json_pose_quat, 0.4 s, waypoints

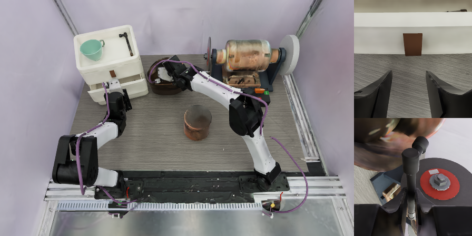R 492 -30 158, 77 -7 -63, 63 -5 78, 11. L 389 310 104, 90 22 -38, 23 -97 -2, 45. Camera -175 30 909, 49 2 -87, -4 -100 -4
{"right": {"position": [0.492, -0.030, 0.158], "rotation": [0.320, 0.666, 0.608, 0.289], "gripper": 0.011}, "left": {"position": [0.389, 0.310, 0.104], "rotation": [0.075, -0.826, -0.090, -0.552], "gripper": 0.045}}

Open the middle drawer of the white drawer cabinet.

{"right": {"position": [0.498, -0.036, 0.159], "rotation": [0.321, 0.666, 0.609, 0.286], "gripper": 0.000}, "left": {"position": [0.415, 0.311, 0.124], "rotation": [0.069, -0.808, -0.090, -0.579], "gripper": 0.046}}
